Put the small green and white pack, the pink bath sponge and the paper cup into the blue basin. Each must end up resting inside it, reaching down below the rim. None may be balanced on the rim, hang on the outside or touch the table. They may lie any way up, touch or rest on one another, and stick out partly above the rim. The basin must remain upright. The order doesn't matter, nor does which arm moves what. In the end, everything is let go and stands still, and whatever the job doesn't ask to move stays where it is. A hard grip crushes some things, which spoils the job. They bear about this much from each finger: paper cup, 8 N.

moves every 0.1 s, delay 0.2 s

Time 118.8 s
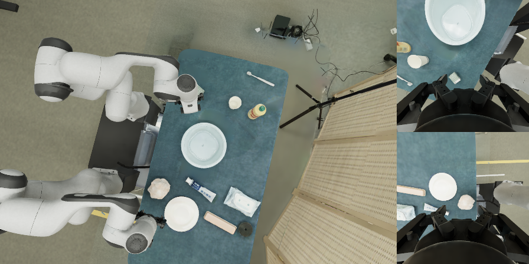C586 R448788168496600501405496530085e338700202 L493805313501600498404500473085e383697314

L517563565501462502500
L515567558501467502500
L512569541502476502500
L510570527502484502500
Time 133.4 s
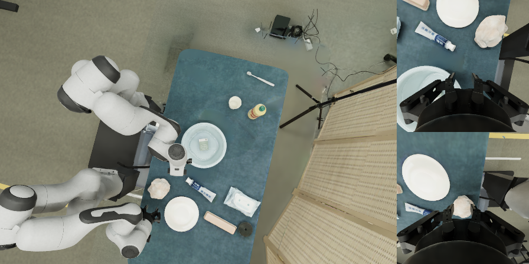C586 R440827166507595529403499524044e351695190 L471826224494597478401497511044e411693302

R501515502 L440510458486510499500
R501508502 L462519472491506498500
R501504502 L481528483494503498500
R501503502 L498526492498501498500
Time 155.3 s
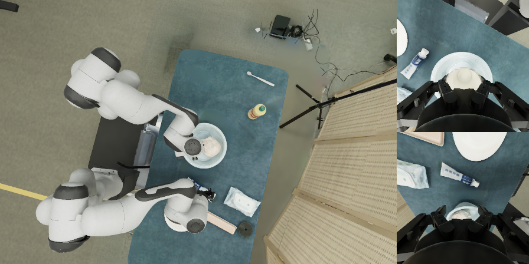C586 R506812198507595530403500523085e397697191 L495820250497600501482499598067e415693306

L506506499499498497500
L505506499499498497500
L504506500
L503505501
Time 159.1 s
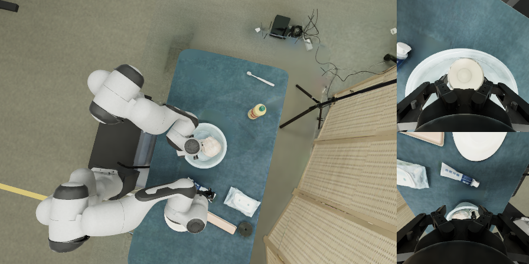C586 R506812198507595530403500523085e397697191 L497847249500600499480501598085e434698294

hold
L503498499
L502498500
hold
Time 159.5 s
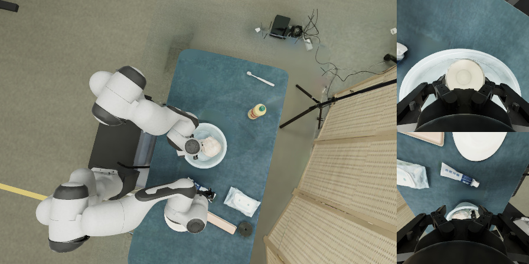C586 R506812198507595530403500523085e397697191 L497848249500600500480500598085e436699293

hold
hold
hold
hold
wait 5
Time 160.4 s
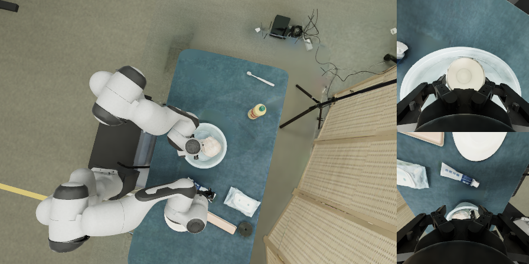C586 R506812198507595530403500523085e397697191 L497848249500600500480500598085e436699293

L499489500
L499478500
L498466500
L498456500
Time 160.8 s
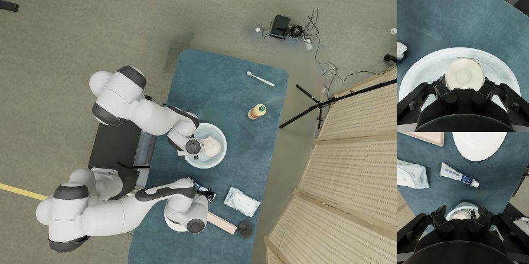C586 R506812198507595530403500523085e397697191 L497847250499600501480499598085e434698294

L497441500
L497430500
L497424499
L497422499
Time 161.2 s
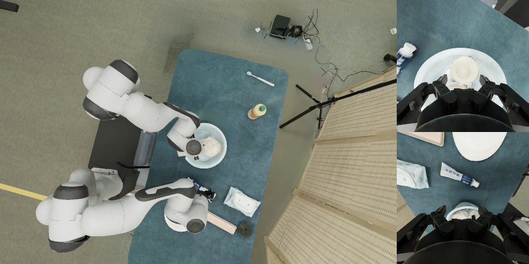C586 R506812198507595530403500523085e397697191 L498834250499600502480498598085e426695299

L496436499
L495450499
L494472498
L494488498
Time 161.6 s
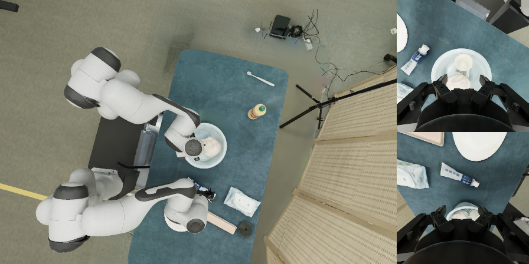C586 R506812198507595530403500523085e397697191 L498812250500600502480498598085e413693307

L494498497
L495501497
L495501496
L496501496
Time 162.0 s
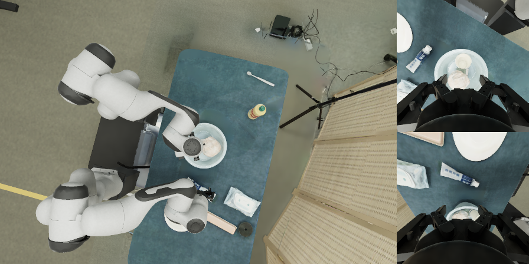C586 R506812198507595530403500523085e397697191 L498810250500600502480498598085e410693309

L496501496
L497501498
L498501500
hold
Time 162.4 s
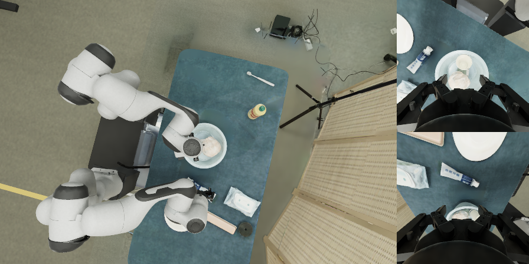C586 R506812198507595530403500523085e397697191 L497810249500600501480499598085e410693309

hold
hold
hold
hold
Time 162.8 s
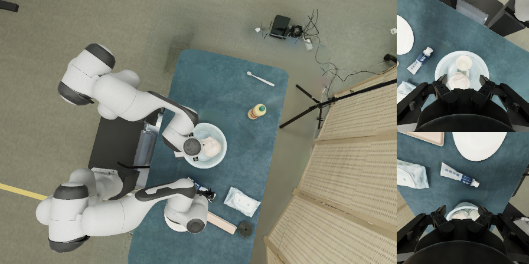C586 R506812198507595530403500523085e397697191 L497811249499600501480499598085e410693309

hold
hold
hold
hold
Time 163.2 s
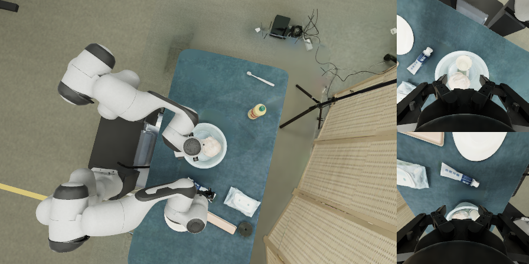C586 R506812198507595530403500523085e397697191 L497811249499600501480499598085e410693309

hold
hold
hold
hold
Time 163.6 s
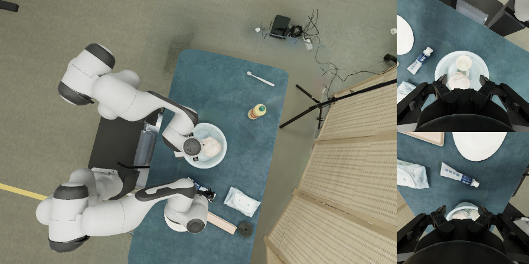C586 R506812198507595530403500523085e397697191 L497810249499600501480499598085e410693309

hold
hold
hold
hold
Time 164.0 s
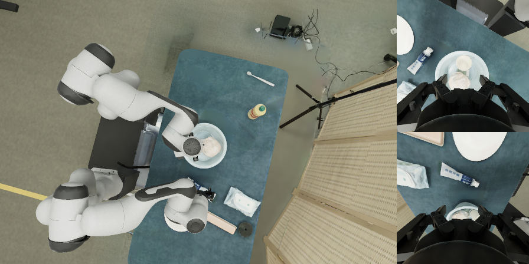C586 R506812198507595530403500523085e397697191 L497810249499600500480499598085e410693309

done
